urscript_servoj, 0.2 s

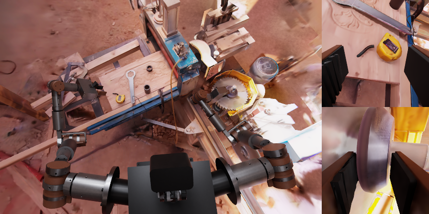R joints -70 86 69 -84 -53 108 -4, 500 -437 26, 28 -85 -45, 14 -43 89, 28. L joints -114 -72 82 -93 -63 99 33, 546 359 122, 14 -72 -68, -84 -45 31, 51. Camera -2 21 1291, 33 -1 -94, -8 -100 -1
servoj([-1.2132, 1.4960, 1.2126, -1.4654, -0.9173, 1.8819, -0.0630]) # right
rq_move(155) # right
servoj([-1.9908, -1.2485, 1.4305, -1.6302, -1.0954, 1.7250, 0.5751]) # left
rq_move(73) # left

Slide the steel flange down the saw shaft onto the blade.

servoj([-1.2162, 1.5015, 1.2176, -1.4663, -0.9080, 1.8775, -0.0566]) # right
rq_move(130) # right
rq_move(75) # left
